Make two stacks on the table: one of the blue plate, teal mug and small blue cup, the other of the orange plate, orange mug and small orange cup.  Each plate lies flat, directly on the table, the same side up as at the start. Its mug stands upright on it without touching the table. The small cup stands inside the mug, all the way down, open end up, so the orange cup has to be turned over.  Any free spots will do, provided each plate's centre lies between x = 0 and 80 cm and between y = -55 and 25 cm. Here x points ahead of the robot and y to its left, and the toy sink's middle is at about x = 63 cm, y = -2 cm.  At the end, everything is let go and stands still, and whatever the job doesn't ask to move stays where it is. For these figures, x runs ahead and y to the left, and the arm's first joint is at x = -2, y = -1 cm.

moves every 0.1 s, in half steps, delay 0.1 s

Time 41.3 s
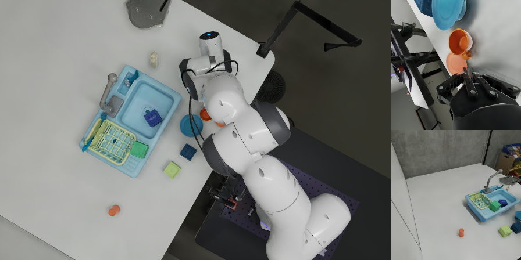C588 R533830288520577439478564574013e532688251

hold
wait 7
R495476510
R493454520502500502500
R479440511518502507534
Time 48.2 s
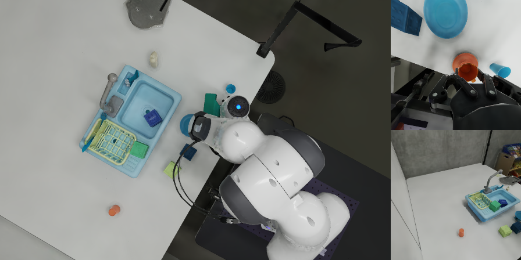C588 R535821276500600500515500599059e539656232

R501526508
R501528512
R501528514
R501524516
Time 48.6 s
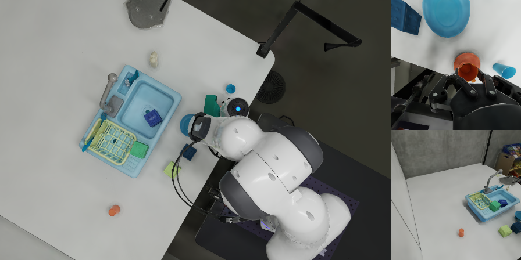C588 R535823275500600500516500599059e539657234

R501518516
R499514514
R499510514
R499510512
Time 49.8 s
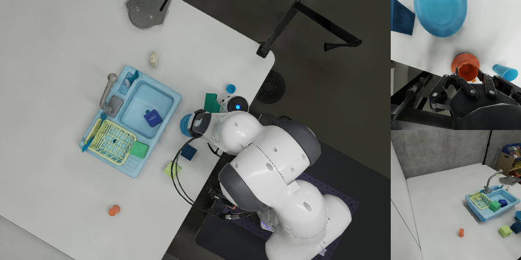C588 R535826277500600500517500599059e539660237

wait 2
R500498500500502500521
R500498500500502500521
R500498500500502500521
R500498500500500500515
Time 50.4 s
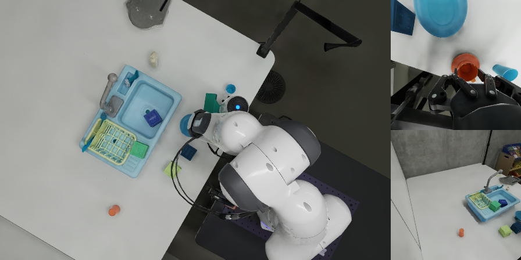C588 R535826277500600500517500599065e539660237

R500498500500500500506
hold
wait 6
R500474498
R500450498
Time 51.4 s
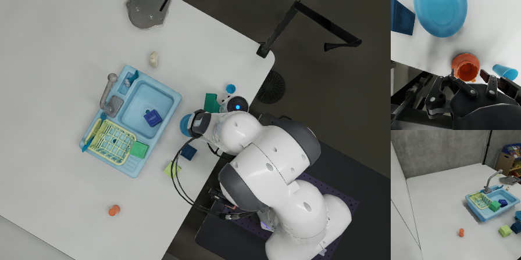C588 R535826277500600500517500599080e539660237

R488434497488504503493
R473424488473506508493
R457432487461508514486
R449444489455508515492
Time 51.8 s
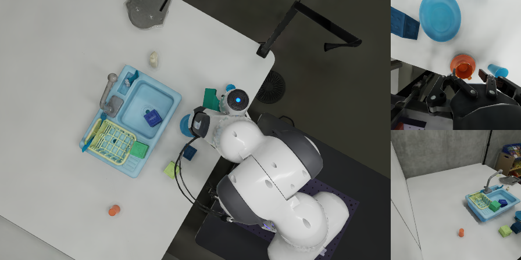C588 R533819279498600495518506598072e538655231

R444460499451510515484
R444474504449510513492
R443486508449508511484
R445496513447508509492
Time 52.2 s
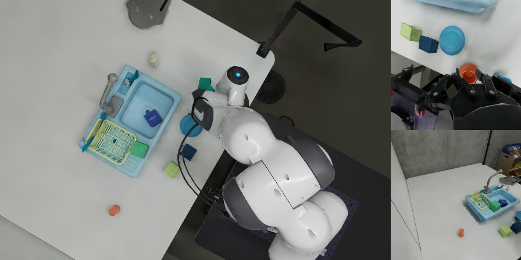C588 R522811277487595472521530593055e541653230

R449510517448508505492
R451518517448506505500
R467524514460504501500
R469530512464502500500
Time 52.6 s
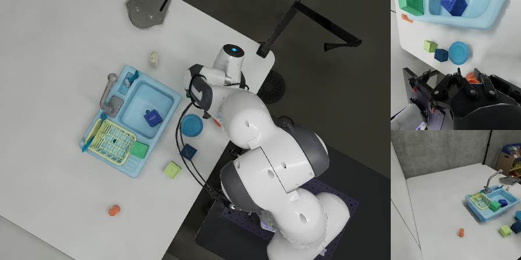C588 R513808279478585451522553582047e541659236

R471530508466502500500
R472526506468502500500
R475522508472502500500
R484524507474500498500
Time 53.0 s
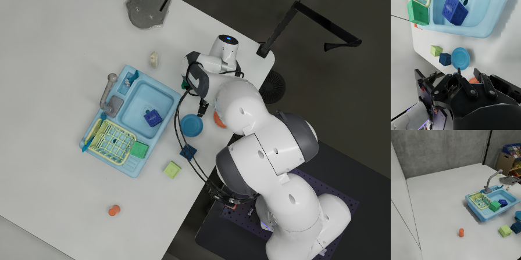C588 R507810280476576440522564573047e539667243

R488526505476500499500
R490528503478502499500
R492528503478502499500
R494528502478502501500
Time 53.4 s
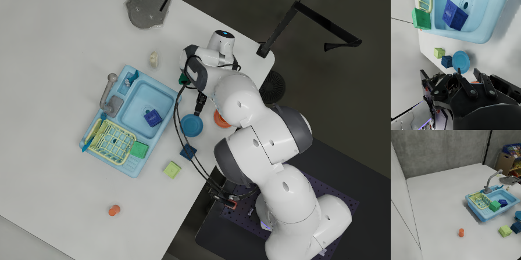C588 R504811280474571434521571567047e539673247

R496524502482502499500
R500520502486502499500
R502514500490500497500
R502510500490500497500
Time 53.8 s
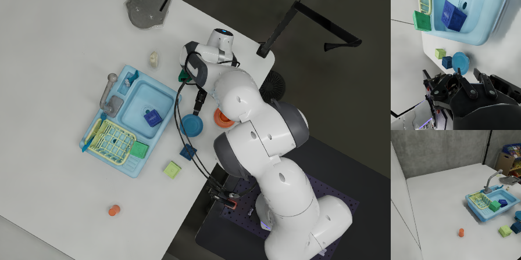C588 R504814281474567431521574564047e539678250

R502508498492500498500
R502508498492500498500
R506508498494500498500
R508508499
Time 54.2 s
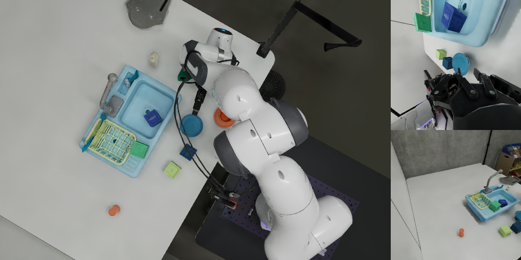C588 R503814281473565429521576562047e539679251

R506504498
hold
hold
hold
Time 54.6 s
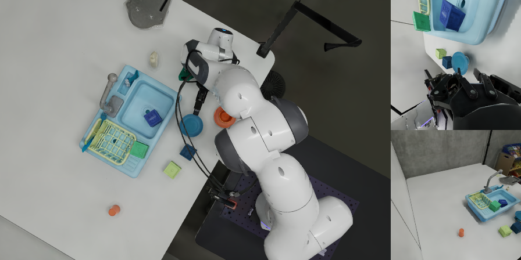C588 R504815281474564428522577560047e540681252

hold
hold
hold
hold
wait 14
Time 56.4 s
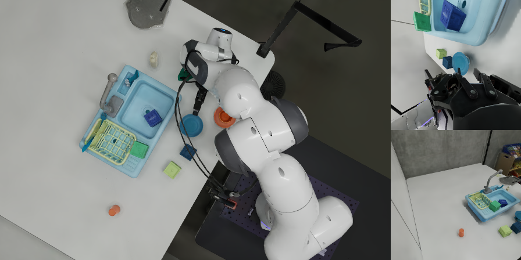C588 R503814280474564428521577561047e540681252

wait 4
R497512492
R493524482
R488534471
R484542467
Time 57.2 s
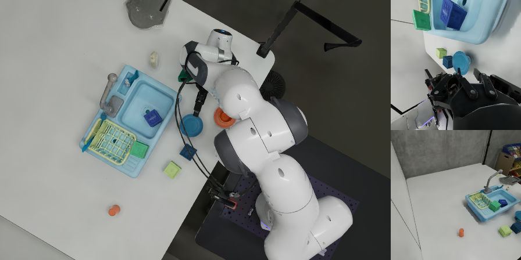C588 R504815279475564428522577560047e539680252

R480544469
R478542473
R479534485502504506500
R482526495502504506500
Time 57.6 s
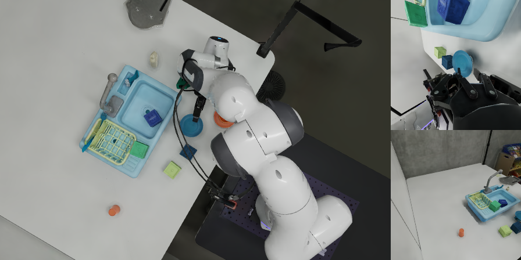C588 R503819274477565427523576561047e537680251

R484520503502504506500
R486518507501504508500
R484518507500504508500
R486518505500504508500
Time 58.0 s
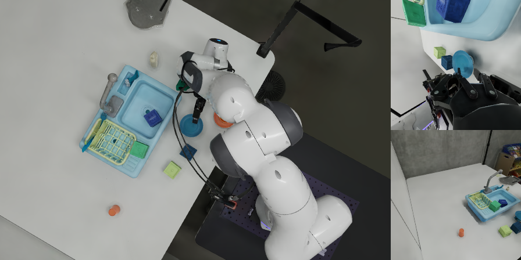C588 R503820273477565428523576561047e537681251

R488516505500502506480
R492514505500502504480
R492508507500502502483
R493502510500502502493
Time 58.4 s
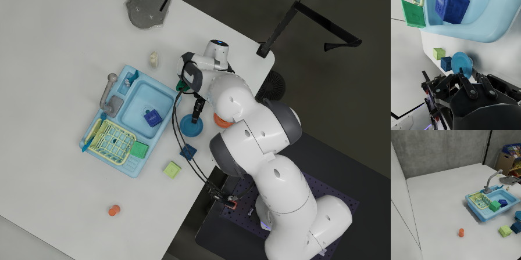C588 R502822272475565428522576561031e537682251

R498500508
R500498504
hold
hold
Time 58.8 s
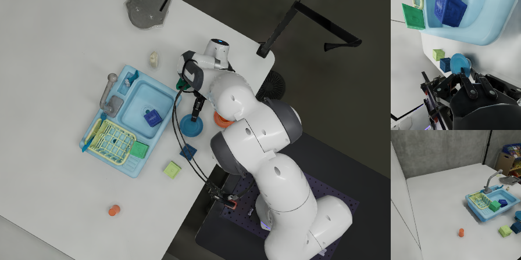C588 R501822274473565428522576561027e537683252

R500498496
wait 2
R502494498500498500493
R502488498500498500493
R502480498500498500484
R502470498500498500490
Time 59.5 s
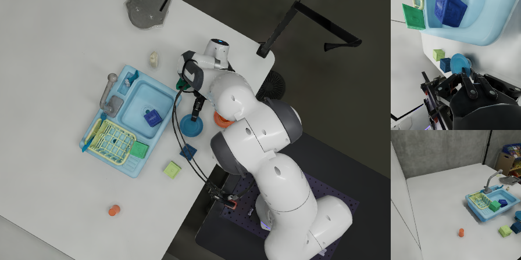C588 R501822274473565428522576561019e537682252

R502456498500498500482
R502444496500498498490
R504436494498498498491
R512440499
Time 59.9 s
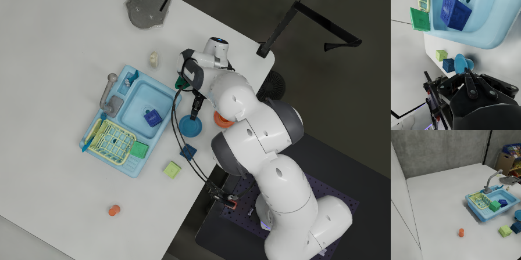C588 R499818274473563428520577560004e538681251

R517454491500500494500
R521464485498500494500
R521472483499498492500
R521478483499498492497
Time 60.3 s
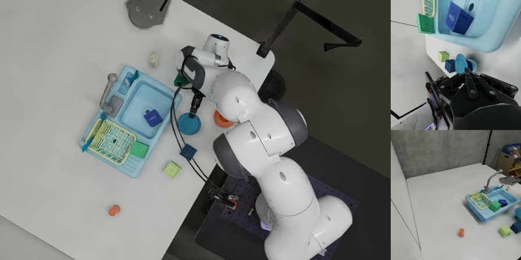C588 R499814275471564429520577561003e539678250

R521480485499498492497
R521480485499498492497
R517480487498498494497
R511484491
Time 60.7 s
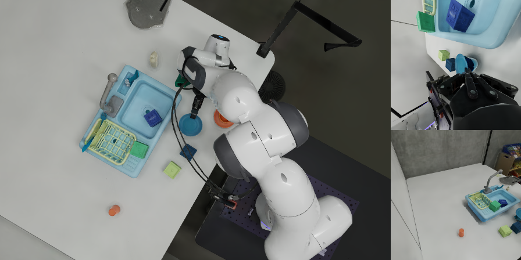C588 R500813274473564428521577560003e539677250

R504490494
R500498498
hold
R500506500
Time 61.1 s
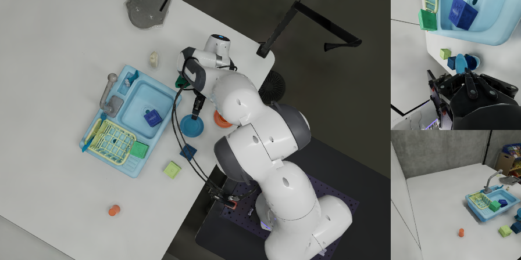C588 R501811273474564428522577560003e539675248

R500506502
R500506504
R500504504
R500504504
R498504504
R498504504
R498504504
R498504504
R498504504
R498504504
R498504504
R498504504
R498504502
hold
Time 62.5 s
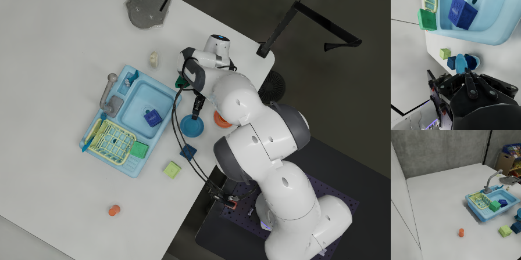C588 R501811273474564428522577560003e539675248

hold
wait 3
R509496521
R515492541500498500497
R528494566500496500497
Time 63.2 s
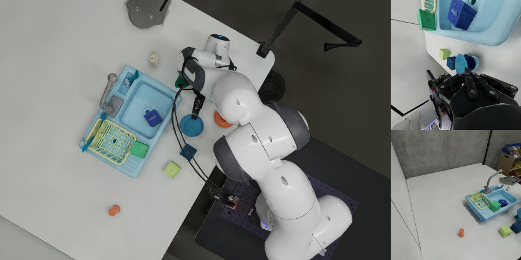C588 R501811274474565428522576561003e539676249

R537496582500494500497
R541502589498494500497
R540514591498492500497
R538524591498492500497
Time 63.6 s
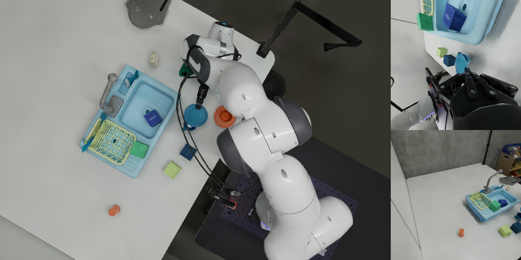C588 R506810286476565428520576562003e541680253

R535532586498490500497
R528546572498490500497
R520552557498490500497
R515554543498492500497
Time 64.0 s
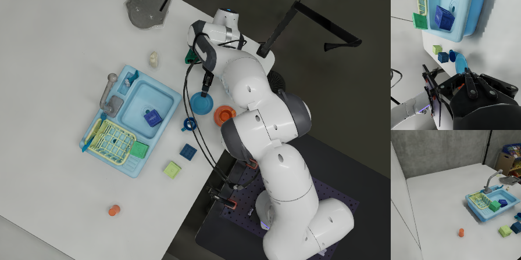C588 R511814298477565428519576562003e545690258

R510546533498492500497
R505538520498494500497
R501532514
R499526510
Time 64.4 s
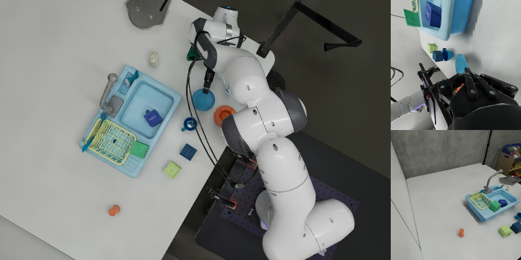C588 R513821302479565427517576562003e546700261

R500520506
R500514504
R500514504
R500514504
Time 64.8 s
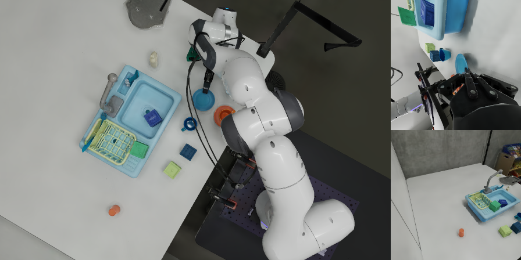C588 R513824302480565427517576562003e546704262

R500514504
R500510502
R498504502
hold
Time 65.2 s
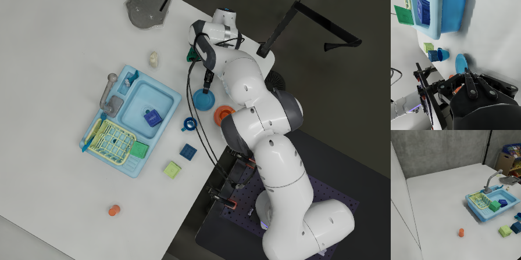C588 R513827302480565427517576563003e546706262

R496498502
R498496502
hold
hold
